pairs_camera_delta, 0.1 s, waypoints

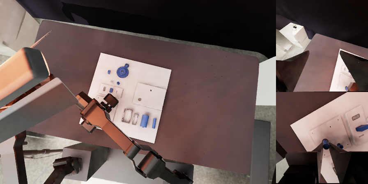R -172 99 912, -9 9 99, 66 -74 13, 12. L -374 -61 688, -12 -65 75, 98 -18 0, 85. Camera 965, -1 -18 -98

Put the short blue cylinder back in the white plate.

R: position x=+0 y=+0 z=-5 rotation rx=-0.1 ry=-0.2 rz=-0.1 grip=-7 | L: position x=+0 y=+1 z=+0 grip=+1
